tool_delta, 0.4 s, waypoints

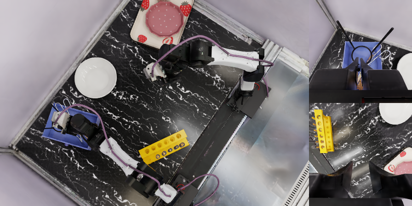R 34 1196 324, -56 78 -27, -43 1 90, 41. L -403 1313 154, -90 38 21, 24 3 97, 5. Camera 1494, 0 98 19, 100 0 0

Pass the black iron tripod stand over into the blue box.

R500500500499500500501 L502490503504502496495
